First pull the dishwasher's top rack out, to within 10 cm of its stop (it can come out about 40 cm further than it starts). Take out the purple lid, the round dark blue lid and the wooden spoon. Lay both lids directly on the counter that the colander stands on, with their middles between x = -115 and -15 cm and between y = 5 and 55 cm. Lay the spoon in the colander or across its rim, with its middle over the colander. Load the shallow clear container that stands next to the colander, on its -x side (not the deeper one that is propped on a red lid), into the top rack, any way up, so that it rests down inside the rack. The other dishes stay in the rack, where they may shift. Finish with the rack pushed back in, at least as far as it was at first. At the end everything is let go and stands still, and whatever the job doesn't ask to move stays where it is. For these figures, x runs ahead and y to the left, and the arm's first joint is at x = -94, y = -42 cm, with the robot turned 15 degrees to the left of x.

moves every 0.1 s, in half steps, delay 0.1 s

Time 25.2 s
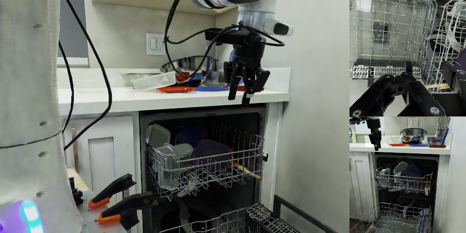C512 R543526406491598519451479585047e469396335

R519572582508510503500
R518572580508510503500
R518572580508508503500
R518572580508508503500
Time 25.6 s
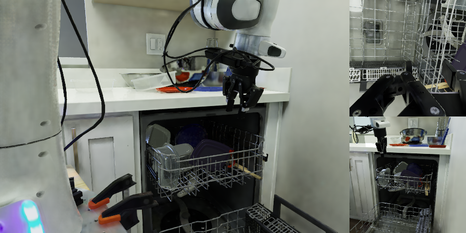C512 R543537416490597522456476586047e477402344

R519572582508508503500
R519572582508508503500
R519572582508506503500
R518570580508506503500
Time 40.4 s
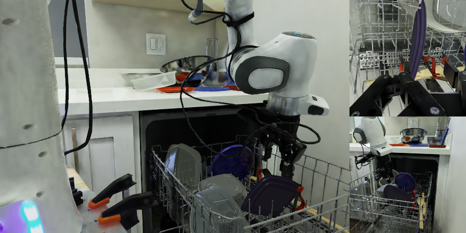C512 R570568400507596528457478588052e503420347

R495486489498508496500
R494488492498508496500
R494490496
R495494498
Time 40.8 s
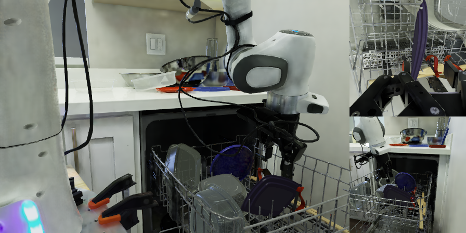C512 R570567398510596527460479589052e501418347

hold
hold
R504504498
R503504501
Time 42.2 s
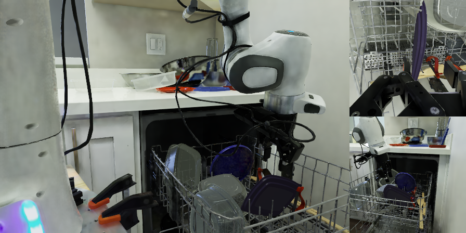C512 R569568399510596526461480590052e502419348

R517574521
R519562520
R520546517
R519536515
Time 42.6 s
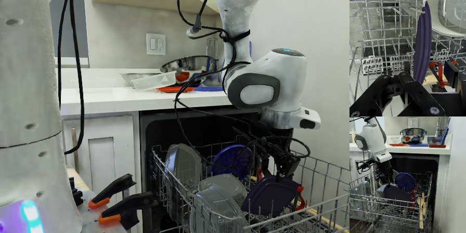C512 R570579401509596525461480590052e507427351

R517528512
R514526511
R512526510
R512526510
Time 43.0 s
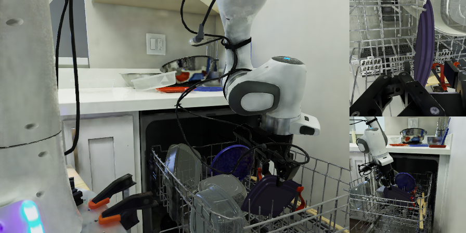C512 R571582402510596525462480590052e509430352

R511526508
R513520507
R512516505
R511510504
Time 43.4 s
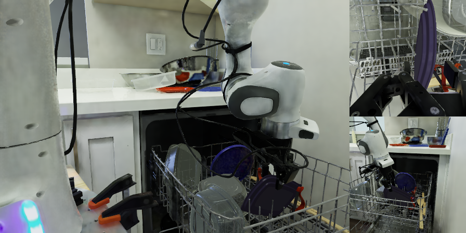C512 R571584403510596525462480590052e509432353

R508508503
R508506503
R508506503
R507506501
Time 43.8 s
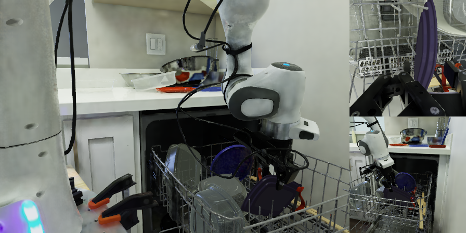C512 R571584403510596526461480590052e510433353

R504504500
hold
hold
hold
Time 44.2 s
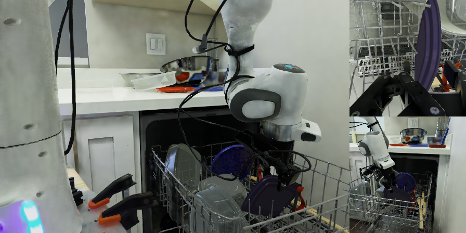C512 R572585403510596527460479589052e511434352

hold
hold
hold
hold
R499498498500500500460
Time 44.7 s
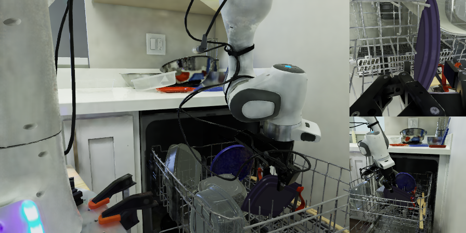C512 R572585403510596527460479589052e511434352

R499498498500500500460
R499500498500500500460
R499500498500500500461
R498500501500500500470
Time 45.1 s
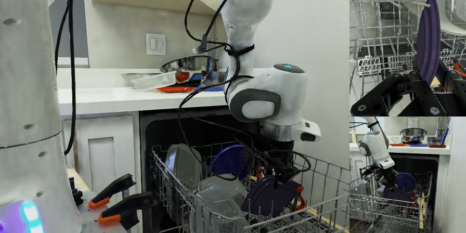C512 R572585403510596527460479589021e511434352

R498500501500500500479
R497500499500500500486
R497500499500500500486
R497500499500500500486
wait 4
R500474496
R502450490
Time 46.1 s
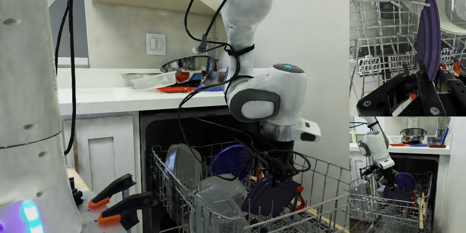C512 R572585403510596527461479590014e510432352

R504410482
R505376475
R502352468
R499338462
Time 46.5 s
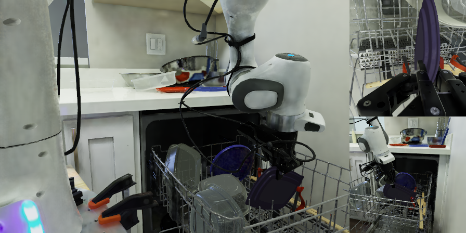C512 R575576402512595528460479589013e508427350

R491336460496500506490
R487338460496500506490
R485346461496502506490
R486352462496502504490
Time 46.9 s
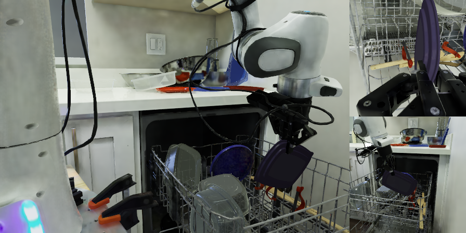C512 R578552398511595529459478588013e496412344

R483376466496504504490
R483398471494504505490
R480436479494504505490
R483464484494504505490
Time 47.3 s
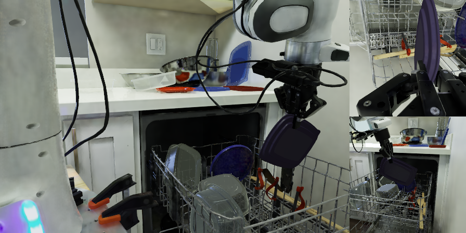C512 R578536395511595529459478588013e487405340

R485484487496502504490
R487492488496502504490
R488492490496502504490
R492490493495502503490
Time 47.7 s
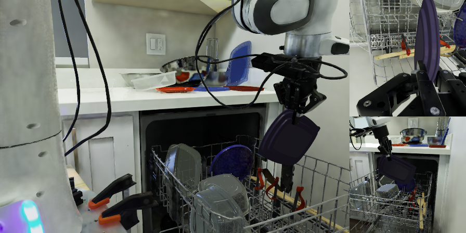C512 R577535394511595528459478589013e485403339

R495488494
R495488498
R495492498
R496496497
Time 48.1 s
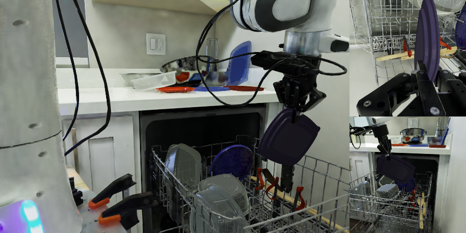C512 R576534394510596527460479589014e484403339

hold
hold
hold
hold
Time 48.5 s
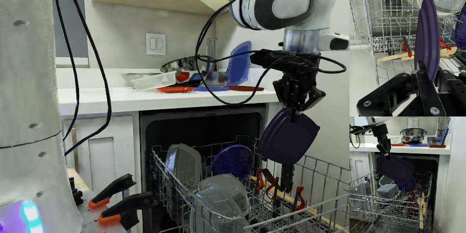C512 R576533393510596526460480589013e484402338

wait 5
R491490504507496505490
R479478506513492513490
R461458511524488521490
R454438514533484526490
R447424515539480529490
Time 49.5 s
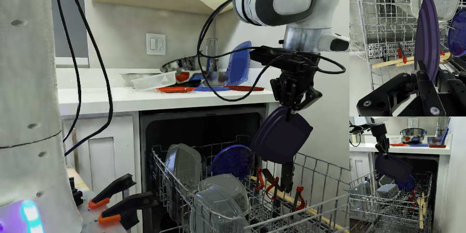C512 R570531394499595532459470586013e482401336

R445418519542478530490
R444418522544478529490
R443422524543478528490
R441424530543480528490
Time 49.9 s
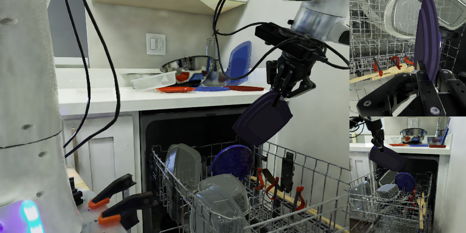C512 R561522394481587545458451577013e480399332

R437426531543480528490
R431426537543478528490
R428428539543478528490
R425434542539480525490
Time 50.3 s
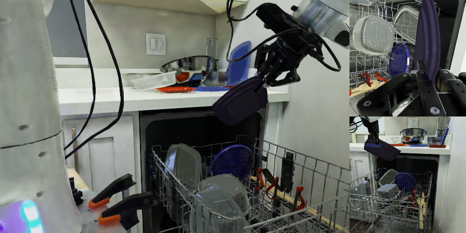C512 R547511397459571557461430560013e479398329

R426442544536482522490
R430448544533484517490
R427456546530486514490
R425464547526488512490
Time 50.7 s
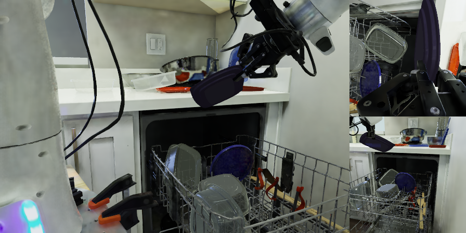C512 R536505401446560559465420548013e479398329

R418468546525490510490
R442474536521494505490
R440474537521494505490
R434474542521494505490
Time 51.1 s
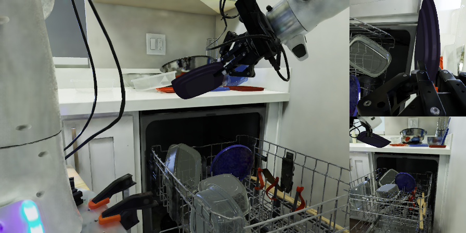C512 R524503406437551559467414540013e477397329

R423474547521492505490
R440478541517496503490
R437478540517496503490
R433476540518494504490
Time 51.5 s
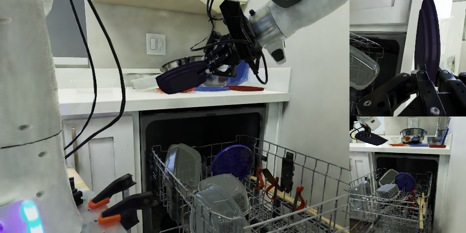C512 R513501410432546557469411534013e475397330

R423474543519494506490
R441478539518496504490
R437480536518498504490
R431480537518498504490
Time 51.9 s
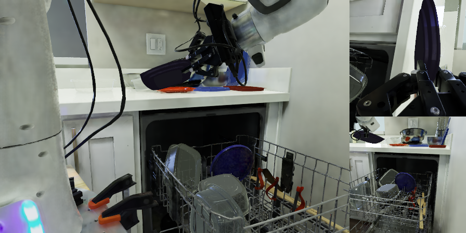C512 R503500413427541555471409530013e472396331

R420480538519496506490
R439482530517498503490
R437484530517500503490
R431484528517502503490
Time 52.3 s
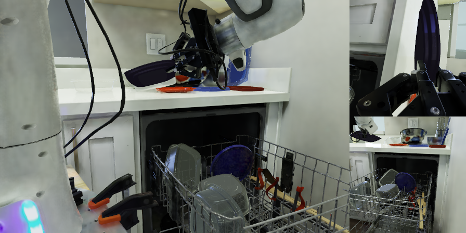C512 R490500417423536552473407525013e469395331

R418486528517500503490
R437486525514502502490
R435488522514502502490
R432492521513504500490
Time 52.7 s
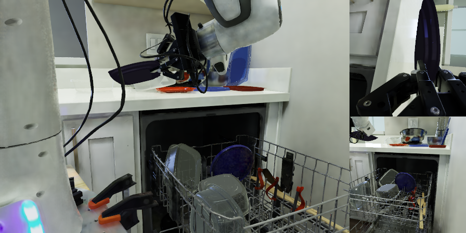C512 R479500418420531550476405521013e466394331

R420494520514506502490
R440496519513506500490
R438500515513508498490
R436504514512508496490
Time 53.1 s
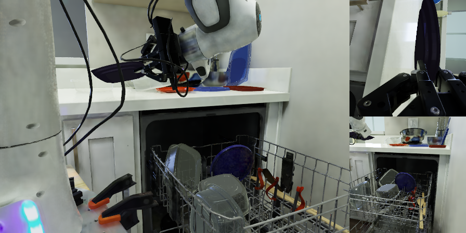C512 R467500418418527550479404518013e462394331

R424506514510510497490
R442504513509510496490
R439506513509510496490
R437506512511510495490
